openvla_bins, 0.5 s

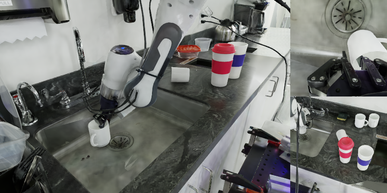R -167 113 800, -28 75 59, -52 40 -76, 26. Camera 384, -4 -89 -46

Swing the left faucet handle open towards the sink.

123 79 89 121 140 148 150
